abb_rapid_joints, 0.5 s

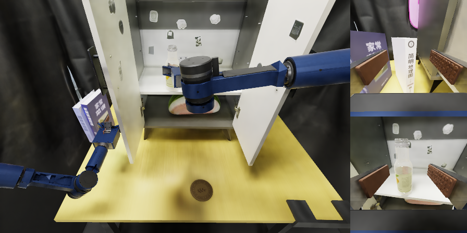R joints 18 76 -84 25 76 99, 645 -13 473, 98 12 -14, 12 -99 0, 70. L joints 44 55 -88 44 76 -133, 636 281 220, 100 -3 0, -3 -100 0, 75. Torso joints 78. Base. Camera 20 1 730, 77 0 -64, 0 -100 0
T_ROB_R: MoveAbsJ [18.4,75.7,-83.8,24.7,76.5,99.2], vmax, fine, tool0;
T_ROB_R: g_MoveTo 70.2;
T_ROB_L: MoveAbsJ [43.6,55.3,-87.8,44.1,75.9,-132.7], vmax, fine, tool0;
T_ROB_L: g_MoveTo 75.4;
Set_torso [77.6];
Set_base [0.0,0.0,0.0];

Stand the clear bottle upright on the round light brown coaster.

T_ROB_R: MoveAbsJ [22.8,75.2,-81.2,29.0,73.3,96.8], vmax, fine, tool0;
T_ROB_R: g_MoveTo 71.0;
